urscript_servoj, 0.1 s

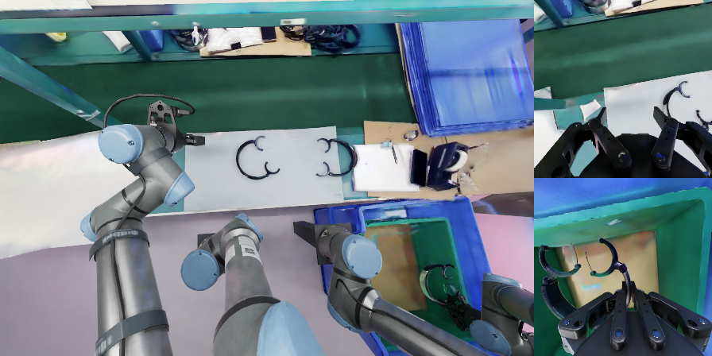R joints -198 -122 -114 -34 90 -11, -301 -723 -51, 0 0 -100, -99 15 0, 12. L joints -55 -72 -137 -42 72 41, 439 297 183, 43 -7 -90, -18 -98 -1, 88. Camera 166 53 799, 17 -4 -98, -7 -100 3
servoj([-3.4631, -2.1217, -1.9872, -0.6018, 1.5742, -0.1844]) # right
rq_move(221) # right
servoj([-0.9564, -1.2541, -2.3860, -0.7393, 1.2624, 0.7240]) # left
rq_move(0) # left

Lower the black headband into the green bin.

servoj([-3.4637, -2.3311, -1.9855, -0.3930, 1.5731, -0.0810]) # right
rq_move(254) # right
